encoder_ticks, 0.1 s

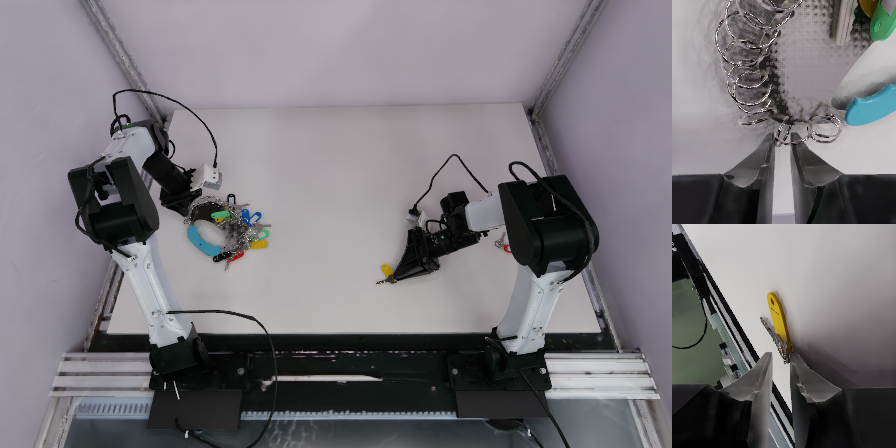R joints 8 114 47 -23 -59 2, 224 -129 15, -12 85 -51, 7 -51 -86, 8. L joints 16 133 107 -73 13 96, 401 417 26, -8 -27 -96, -98 -18 13, 8. Camera -115 -1 853, 49 3 -87, 0 -100 -3
2141,3341,2586,1788,1375,2066,8,2227,3566,3260,1222,2200,3138,8

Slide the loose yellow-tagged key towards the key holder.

2141,3341,2586,1788,1375,2066,18,2224,3546,3244,1229,2193,3130,0
